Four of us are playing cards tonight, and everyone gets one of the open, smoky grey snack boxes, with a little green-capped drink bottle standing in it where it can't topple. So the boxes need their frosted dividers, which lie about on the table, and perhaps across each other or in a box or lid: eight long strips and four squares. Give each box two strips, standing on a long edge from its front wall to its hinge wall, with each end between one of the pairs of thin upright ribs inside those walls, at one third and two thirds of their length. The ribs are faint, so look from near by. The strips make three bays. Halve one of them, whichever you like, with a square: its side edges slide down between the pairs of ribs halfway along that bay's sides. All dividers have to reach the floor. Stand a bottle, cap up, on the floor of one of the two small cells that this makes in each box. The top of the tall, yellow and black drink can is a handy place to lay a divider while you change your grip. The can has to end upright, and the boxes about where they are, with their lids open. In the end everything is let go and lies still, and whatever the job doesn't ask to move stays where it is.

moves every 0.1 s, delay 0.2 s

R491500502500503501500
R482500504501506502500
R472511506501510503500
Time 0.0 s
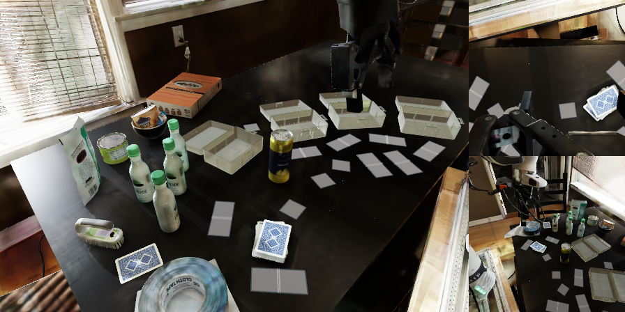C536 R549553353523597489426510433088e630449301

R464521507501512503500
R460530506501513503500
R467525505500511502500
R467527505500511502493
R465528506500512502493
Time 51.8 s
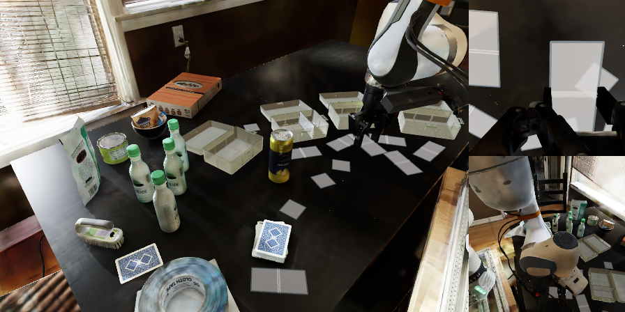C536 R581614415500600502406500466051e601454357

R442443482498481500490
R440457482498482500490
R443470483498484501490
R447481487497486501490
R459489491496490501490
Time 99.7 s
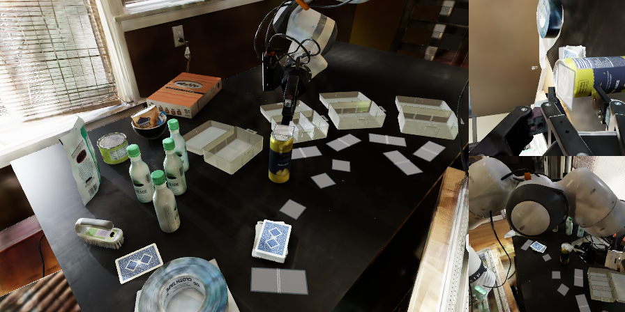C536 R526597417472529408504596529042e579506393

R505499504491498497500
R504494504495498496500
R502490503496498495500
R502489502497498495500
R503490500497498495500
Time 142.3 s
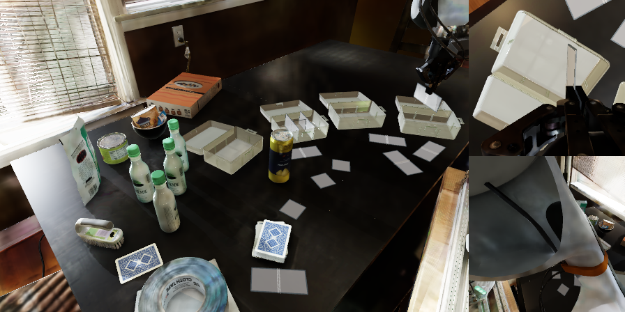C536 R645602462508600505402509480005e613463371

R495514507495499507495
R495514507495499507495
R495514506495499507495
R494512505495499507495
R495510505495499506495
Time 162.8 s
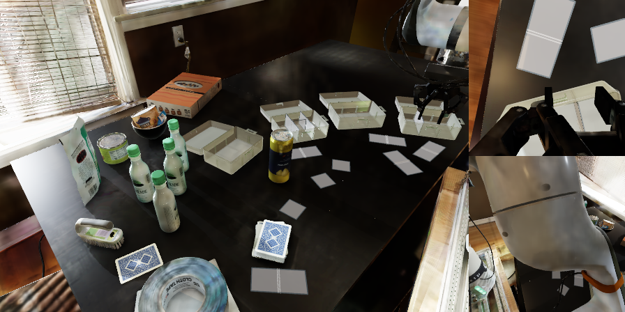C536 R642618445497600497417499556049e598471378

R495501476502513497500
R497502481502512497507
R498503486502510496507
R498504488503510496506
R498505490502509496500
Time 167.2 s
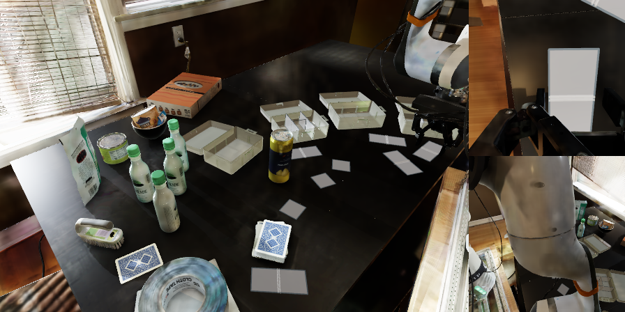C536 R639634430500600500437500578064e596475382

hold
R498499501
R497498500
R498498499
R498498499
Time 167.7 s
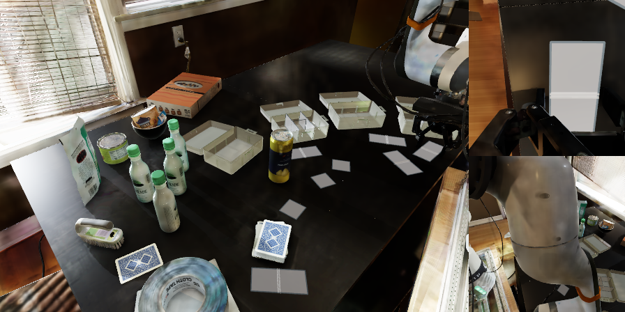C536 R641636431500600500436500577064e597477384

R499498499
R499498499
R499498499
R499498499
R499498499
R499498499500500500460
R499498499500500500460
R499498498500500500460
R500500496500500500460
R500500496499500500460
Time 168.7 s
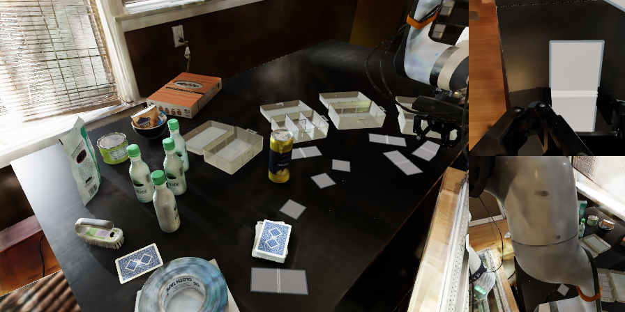C536 R640635431500600500436500577051e597477384

R500500497500500500460
R500500497
R500500497
R500500497
R500500497
R500493498
R500486499
R489468498500492500490
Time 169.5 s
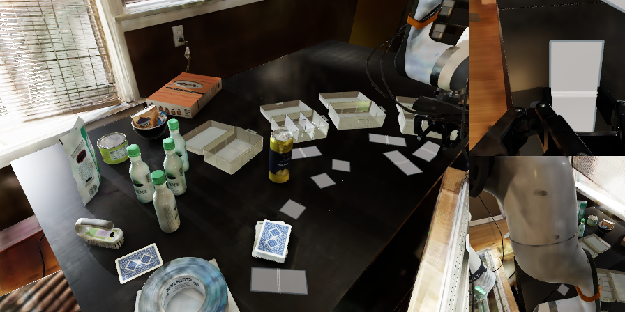C536 R640635430500600500436500577051e597476383

R479451497500484500490
R462441494500477500490
R449437489500474502490
R442438485499474503490
R440440482499475503490
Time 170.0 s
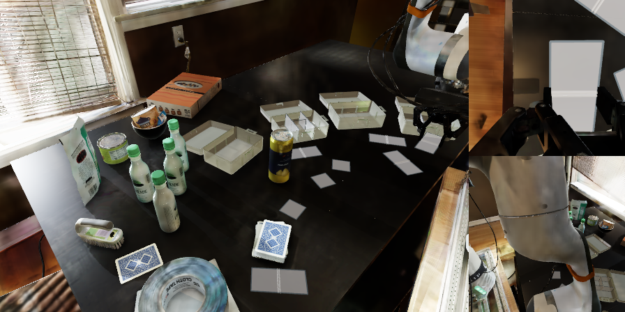C536 R636625430503600501425502566051e594469375

R440444480499475503490
R439447480499475503490
R442456480498478503490
R446463482499481504490
R452469484499483504490
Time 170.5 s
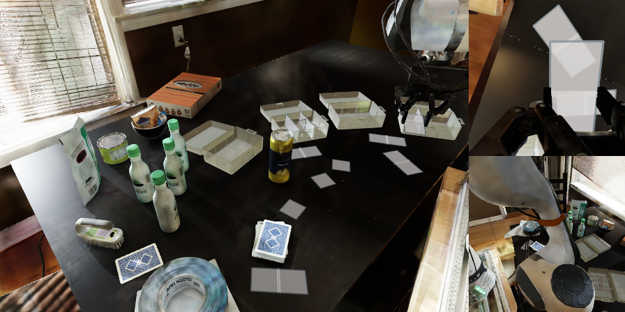C536 R615606425503600501406503535051e595454354

R455474486499484503490
R456477488499484502490
R457479490499485501490
R456482491499484500490
R455485491500484499490
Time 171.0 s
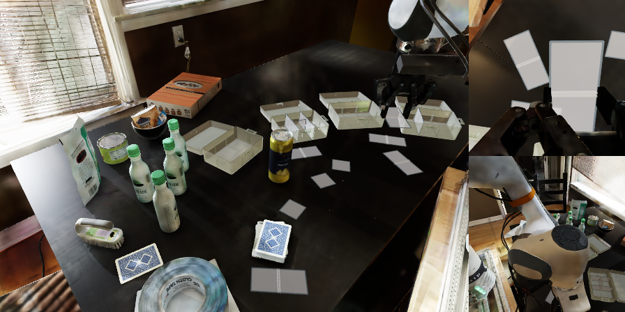C536 R596598419500600500401500510051e606447341

R456488492500484499490
R456491492500484498490
R457493492500484498490
R458495493500483497490
R458495494500482497490
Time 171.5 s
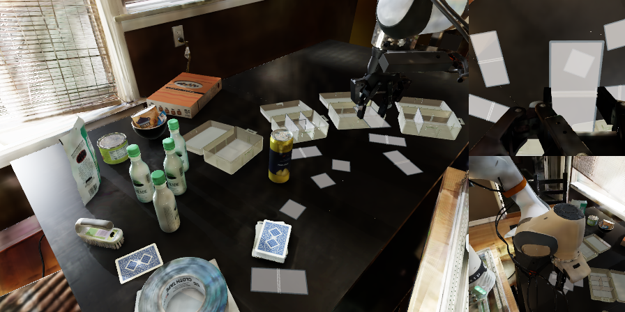C536 R578594414498600500401498489051e609447337

R458495495500482497490
R458496497500482498490
R456496499499482498490
R455497501499482497490
R455498502500483496490
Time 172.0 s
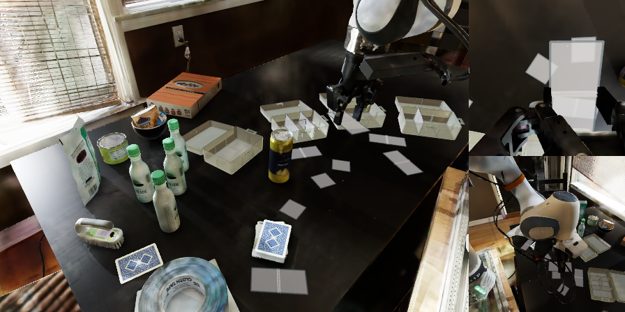C536 R561594407497600500406497466051e605447336

R454499502500483496490
R453500501500482496490
R453500501500482496490
R452500501500482496490
R453500502500483496490
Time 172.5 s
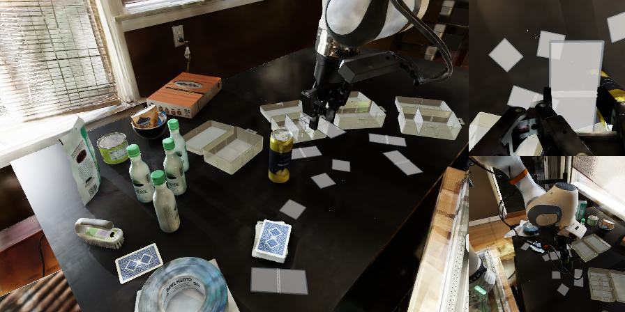C536 R544593402497600500416497445051e598447336

R456500502500484496490
R464501504500488497490
R471505505500489497490
R476508506500491497490
R480509507499492497490
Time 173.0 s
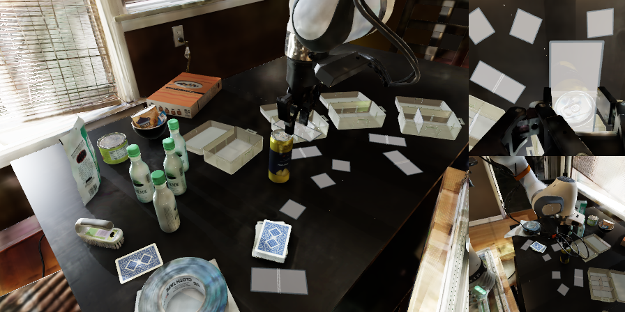C536 R529593399497600500429498429051e589449336

R481509507500493497490
R483508508500494497490
R484507508500495498490
R484507508500495498490
R485506508500496498490
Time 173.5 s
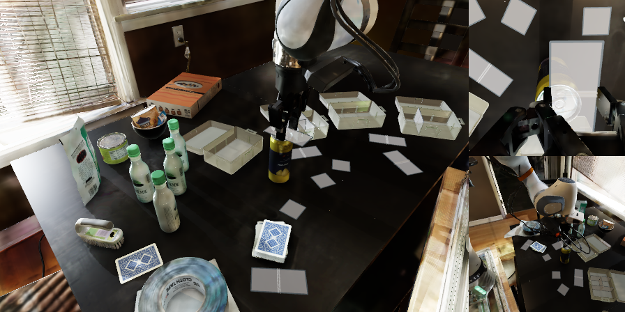C536 R524596398498600500437499422051e584451336

R485506508500496498490
R487505509500497499490
R489503509
R491502510
R492501511
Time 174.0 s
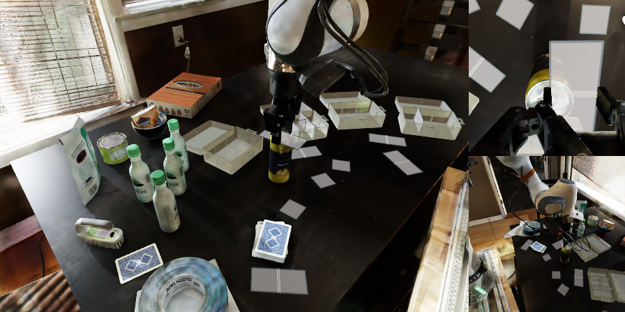C536 R522598397499600499441499419051e581452336

R493500511
R493500510
R495501509
R497501506
R499501503
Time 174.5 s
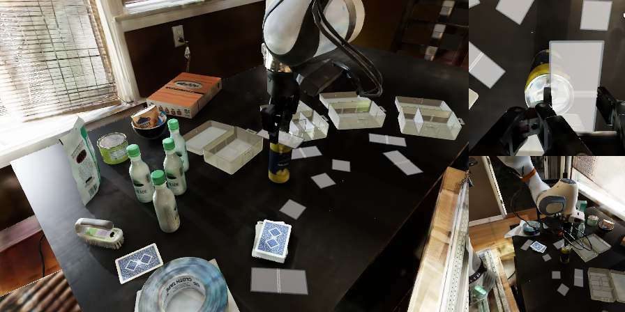C536 R520598398499600500442499419051e579453336

hold
hold
R501499498
R501499498
R501499498
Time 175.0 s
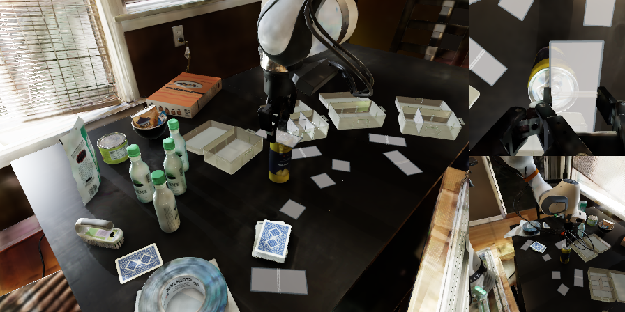C536 R519598400500600500441500419051e577454337

R501499498
R501499498
R501499498
R501499499
R501499499
R500501499
R500504500
R500504500
R500504500
R501504501501500499518
R501504501501500499518
R501504501501500499518
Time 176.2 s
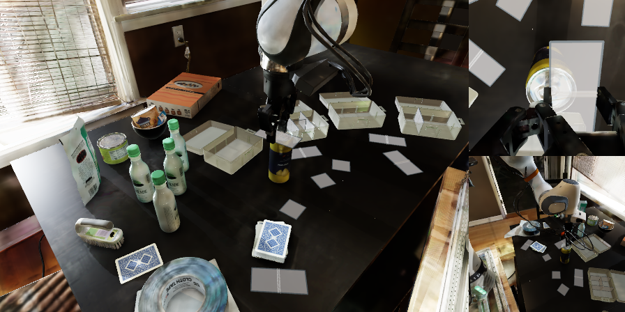C536 R519599399499600499441499419051e577454337

R501504501501500499512
R501503501
R500503501
R499502502
R499501502
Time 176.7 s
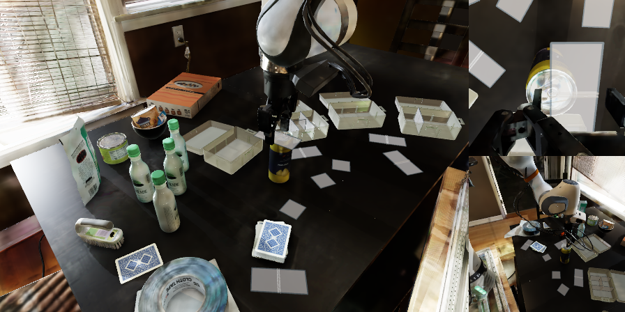C536 R519599399500600499441499419069e577454337

R498500502
R498499502
R498499502
R498499502
R498492502
R499485501
R499478499
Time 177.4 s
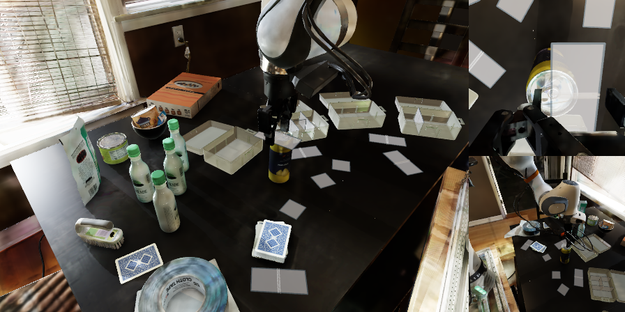C536 R519600399500600499442500419069e577454337

R499471497
R500474493505501495500
R501479490511501490500
R501486486515501486500
R501491484518501484500
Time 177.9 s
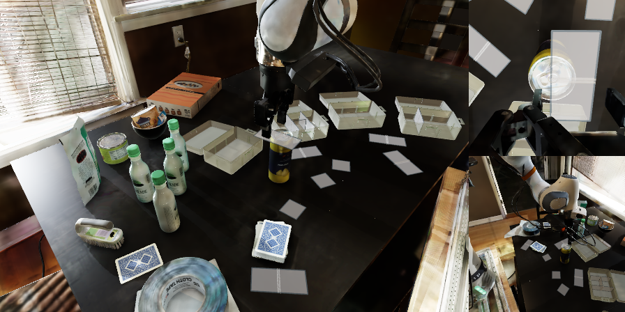C536 R517594401502600506442506419069e579452336

R503494485519502483494
R504494489520502483494
R504494494521503483491
R502494498522503482500
R501494500523503482492
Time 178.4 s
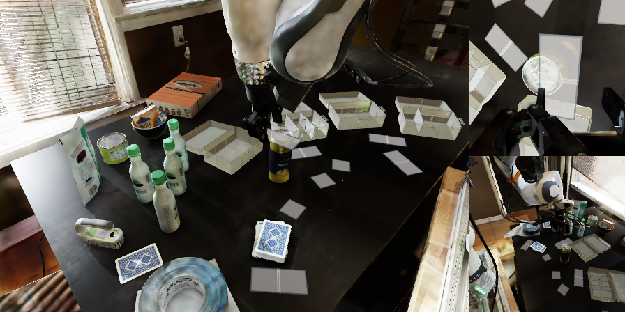C536 R515592394518594529447535423062e578452330

R499495501524503481500
R498496502524502481493
R498497502525502481500
R498500502525502481492
R498502502525502481500
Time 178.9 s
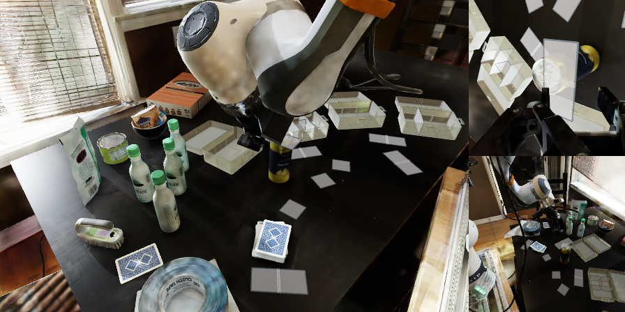C536 R514591391536578552455563436052e569456323

R498504503526502481492
R498505505526501481500
R499502506520501485500
R499502507519501486500
R500500507519502486500
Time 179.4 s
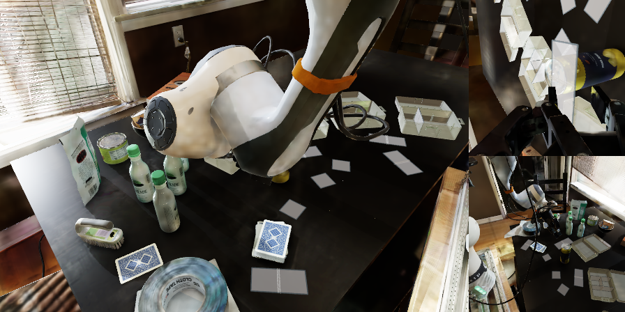C536 R514594389549552570470585458041e554468313

R500497506516502488500
R499498504518502487500
R499499503519502486500
R499498502517502487500
R499498502513501490500
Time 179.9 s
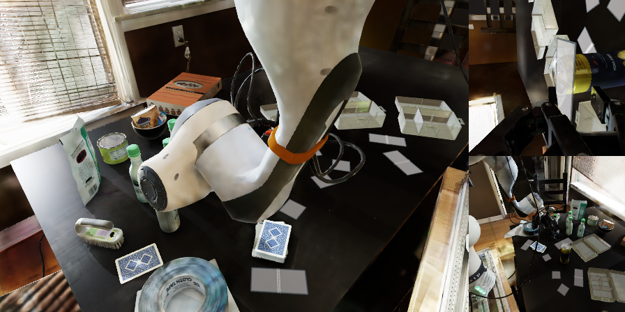C536 R514596391554531578482595475041e544480306

R499496501508502494500
R500493501505502496500
R501490501503503498500
R502489500502503498500
R502492500501503499500
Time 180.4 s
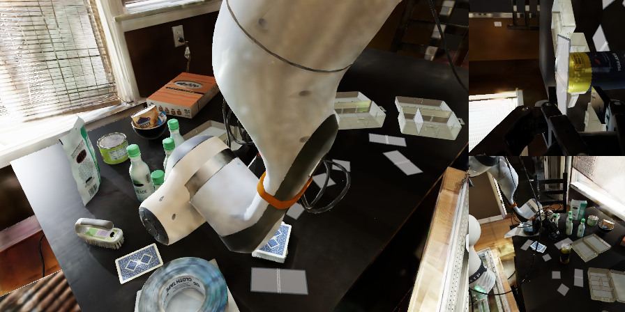C536 R513598391555517581490599486041e539490302

R503496500
R503499500
R503501500
R503501500
R502501499
